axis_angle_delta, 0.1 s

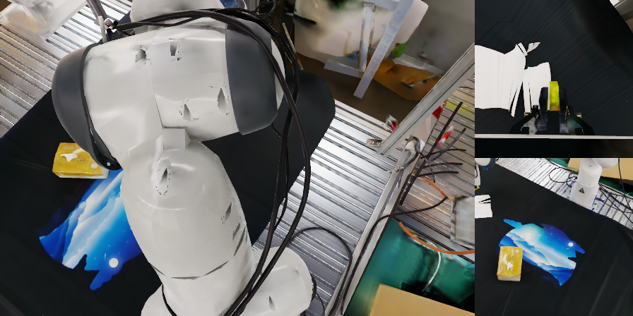R 481 325 73, 9 9 -99, 77 -64 2, 11. Camera 12 -28 859, 33 25 -91, 55 -83 -3

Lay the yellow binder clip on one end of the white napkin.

position: -1.4 1.3 -0.8; rotation: 0.46 -0.29 -0.84 8.9; gripper: 0.0
